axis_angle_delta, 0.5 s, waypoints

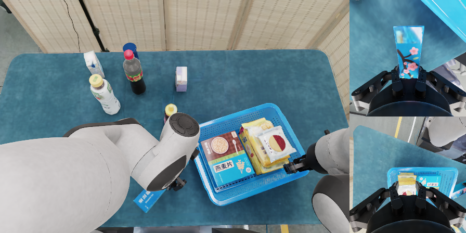R 262 -352 202, 5 2 -100, -34 94 0, 51. L 227 31 74, -24 18 -95, -63 -78 1, 49. Camera 130 -14 851, 38 1 -92, 2 -100 0

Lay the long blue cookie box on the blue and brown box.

right position: 0.0 0.0 0.0
left position: -0.7 0.4 9.1; rotation: -0.04 -0.21 0.98 8.0; gripper: 2.1
